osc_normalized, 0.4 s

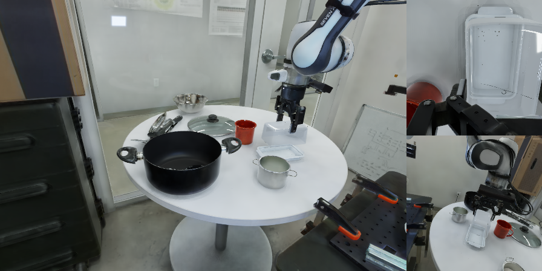R 467 -99 121, 0 -1 -100, -93 37 -1, 78. Camera 39 552 446, 74 -50 -45, -56 -83 2

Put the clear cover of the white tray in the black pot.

[0.016, 0.068, 0.141, 0.000, 0.000, 0.000, -0.64]
